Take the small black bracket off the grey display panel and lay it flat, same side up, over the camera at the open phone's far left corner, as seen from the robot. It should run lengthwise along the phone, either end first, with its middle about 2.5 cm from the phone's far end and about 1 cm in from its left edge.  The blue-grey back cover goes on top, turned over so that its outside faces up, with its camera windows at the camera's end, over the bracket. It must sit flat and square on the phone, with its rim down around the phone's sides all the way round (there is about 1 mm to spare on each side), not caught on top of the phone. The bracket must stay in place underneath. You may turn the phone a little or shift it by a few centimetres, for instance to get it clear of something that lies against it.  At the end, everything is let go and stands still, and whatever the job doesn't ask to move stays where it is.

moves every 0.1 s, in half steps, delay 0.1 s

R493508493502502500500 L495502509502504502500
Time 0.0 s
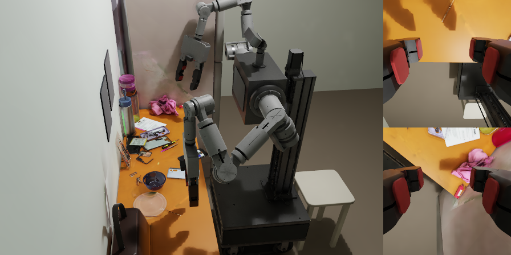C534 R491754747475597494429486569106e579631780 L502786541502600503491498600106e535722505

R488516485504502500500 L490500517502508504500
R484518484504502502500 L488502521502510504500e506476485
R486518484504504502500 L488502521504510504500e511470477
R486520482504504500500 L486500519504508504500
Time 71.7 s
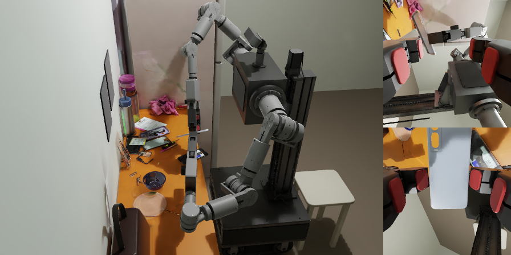C534 R506773639504587450517548586061e530639744 L503755591503490599507401490106e558760513

R508510517506498501500 L503508508493502505500
R510514521506498503500 L503510510493502505500
R512514521508498503500 L503510512493502507500
R512516521508498503500 L503510512493504507500
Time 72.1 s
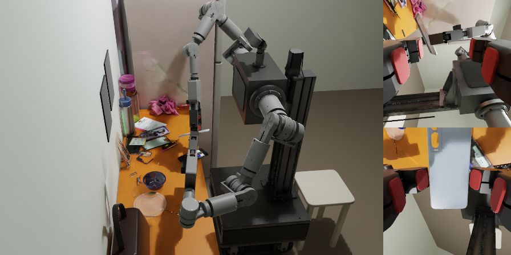C534 R508776643504589455515544588061e532638743 L504757593505495600512401495106e558760513

R512516521506498503500 L503510510493504507500
R512514521506498503506 L503510510493502507500
R512514521508498503500e520492484 L503512510491502507500
R508512517506500503500 L503508508493502505500
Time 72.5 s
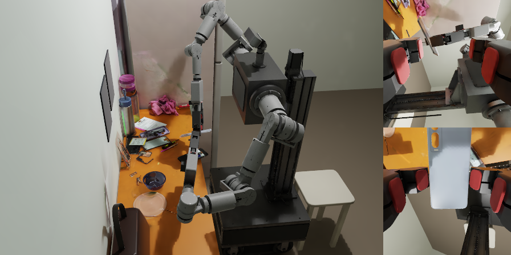C534 R510779647502591459513540591061e535636741 L504759595508501600517401500106e557760513

R508512515506500503500 L503508510495502506500
R512514517506498503500 L501510512493502507500
R512516521506496503500 L501510512493502507500
R512516521506498501500 L503510510493502507500
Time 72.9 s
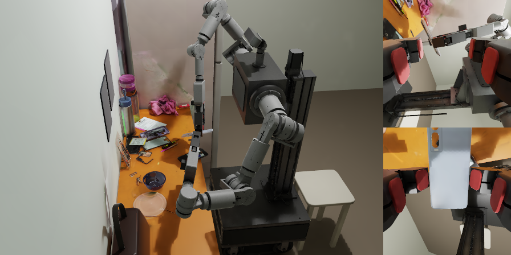C534 R513782651502593463511536592061e539635738 L505761598509507599522403505106e557760514

R512514521508498503500 L503510510493502507500
R512514521508498503500 L503510512493502507500
R512516521506498503500 L503510512493502507500
R510512515504498502500 L501510508493502505500
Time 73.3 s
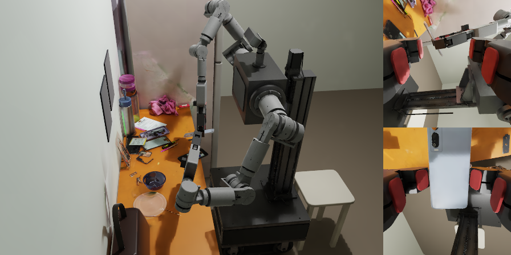C534 R515785655501594467510533594061e541634737 L505763600510512599527404508106e556761515

R510512515506498503500 L501510508493502507500
R512514519506496501500 L501510512493502507500
R514514522506496501500 L501510512493504507500
R514516520506498503500 L501510512493504507500
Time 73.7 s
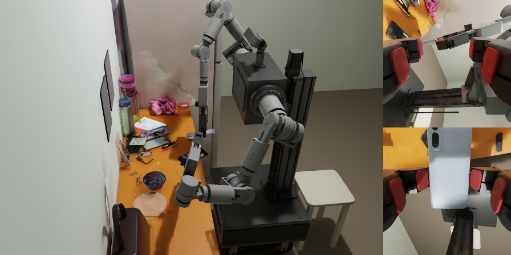C534 R517787658500596471507529595061e543634735 L506765602511517598531406513106e556761515

R514516520508498503500 L501508512495502508500
R512514521508496503500 L503510512495502508500
R512514521506496503500e505500494 L503510512493502509500
R510512515 L501508510493502507500
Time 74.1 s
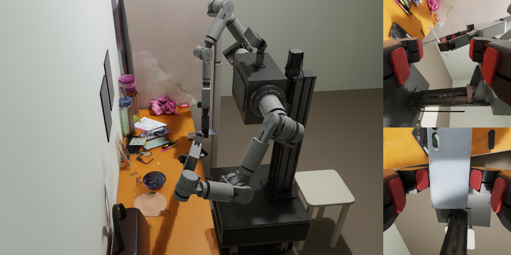C534 R520791663499597476505524597061e546634733 L506767605512522597538409516106e555761516

R510512515506498501500 L501508510495502506500
R512514517506496503500 L501510512495502508500
R514516522506496503500 L500510514493504507500
R514516522506496503500 L498510514493504507500
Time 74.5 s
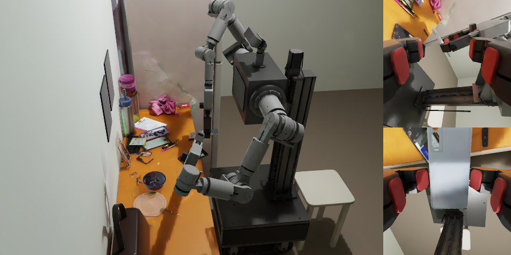C534 R523794667499598479503521598061e547634731 L506769607513526596542411519106e554761517

R514516522508496503500 L499510512493502507500
R512514519506498503500 L499510512495502509500
R512514519506498501500e496502496 L500510514495502509500
R510512515506498501500e492502497 L501508510495502506500
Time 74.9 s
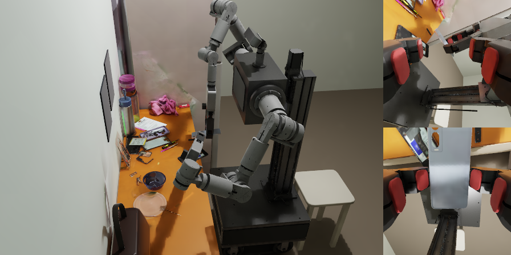C534 R526796671497599484500516599061e549634729 L506771610512531594548415522106e553761518

R510512515506496503500 L499508510495502506500
R514514520506496503500 L499510512493504507500
R514516522506496503500 L498510514493504509500
R514516520506496503500 L498510514495504509500
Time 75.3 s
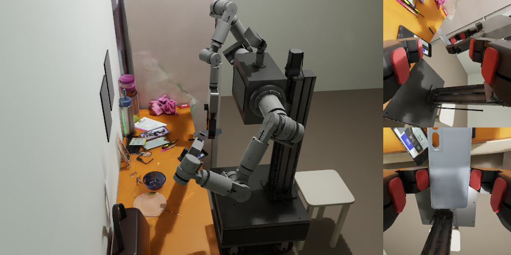C534 R528799675496599488497512599061e550634727 L506773612513536592552418524106e553762520

R514516520506496501500 L498510514495502508500
R514514520506496501500e499504490 L498510514495502508500
R512514519506498503500 L498510514495504508500
R510512517506498503500 L499508512495504508500
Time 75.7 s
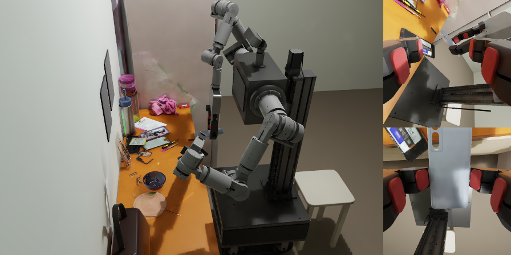C534 R531802679495600492495508600061e552635724 L506775615513540591557422526106e552762521

R510514517506498503500 L499508512495502508500
R512516517506496503500e497506490 L496508514495502508500
R514516520506496501500e495506491 L496510514495504508500
R514516522506496501500 L496510516495504509500
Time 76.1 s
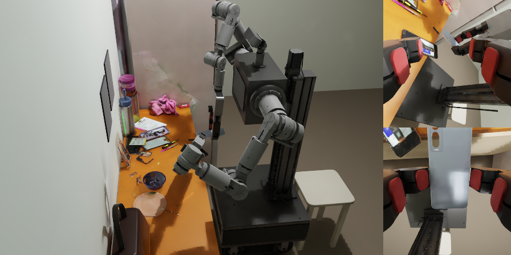C534 R533805682494600496493504600061e553636721 L505777618513544589562426527106e550762523

R514516520506496503500 L496510516493504509500
R512516519506496503500 L498510516493504509500
R512516519506496503500e500508486 L498510514495504509500
R509510513 L497506510497502506500
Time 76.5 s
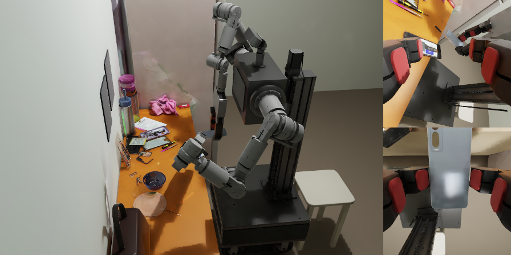C534 R536809686492600500491500600061e554637718 L505779621512548587568432528106e549762525

R503514506 L494508513495502508500
R498518504502500500500 L494512521495504511500
R497522506 L493514523494506513500
R499522506502498500500 L493514523492506513500
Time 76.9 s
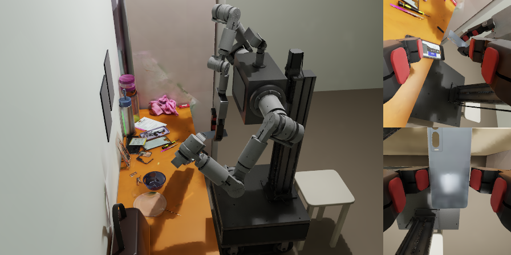C534 R536812687492600501489498599061e553639716 L504781625511552585573438529106e547762527

R498520504 L494512521492506513500
R498516502 L491512523494506513500
R496516500 L489512523494506513500
R494516499e475514493 L489512523494506513500
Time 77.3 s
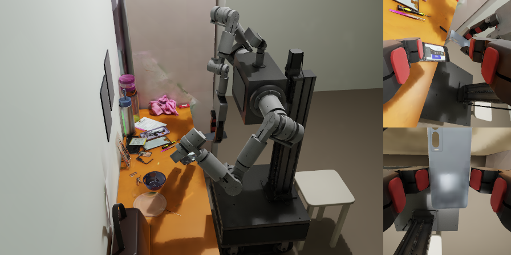C534 R536816688492600501489498599061e550641713 L502784629509557582580447528106e545762530

R494516499e472514495 L489512525494506513500
R496516502 L489514525494506513500
R498508500 L494506513497504508500
L494506513497504508500
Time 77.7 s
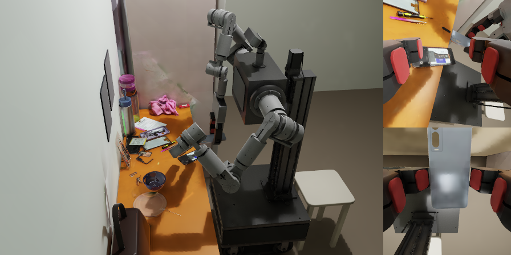C534 R535818688492600501489498599061e547643712 L501786634508560579585455526106e543762533

L490510519497506510500
L487512525495508511500
Re486504502 L489510525494508513500
Re483504504 L487510525496506514500
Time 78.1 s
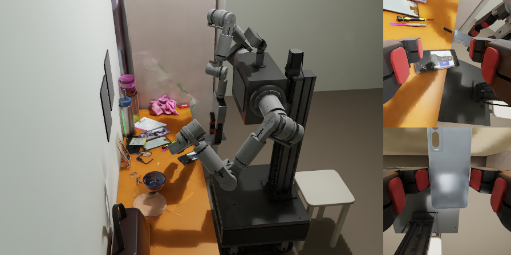C534 R535819688492600501489498599061e547643712 L498788638506564577590463523106e542761536

L492508515497504508500
L492508515497504508500
L490510521497506512500
L487512525496508514500
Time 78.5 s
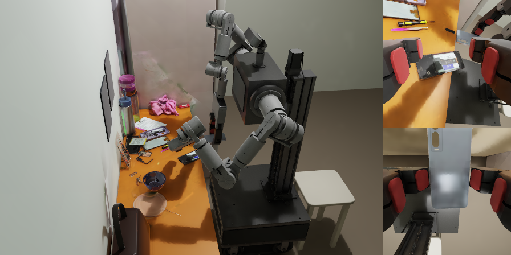C534 R535819688492600501489498599061e545644713 L497790642504566575593470521106e540761538

L487512525494508513500
Re483504504 L487512523495506511500
Re481504504 L492506515497504508500
L492506517497504510500
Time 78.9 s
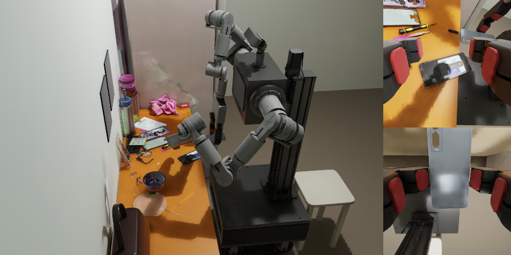C534 R535819688492600501489498599060e544644713 L495792646503568573596478517106e539760542

L490510521497506512500
L489512523497508512500
L487510525497508512500
L487512525494506513500
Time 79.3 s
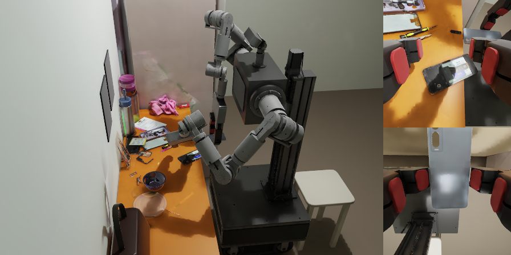C534 R535819688492600501489498599060e543644713 L492795651500570571598487512106e538760544

L490508517497504510500
Re483506504 L492508515497504510500
Re481506504 L490510521497506512500
L490510521497506512500e492492503
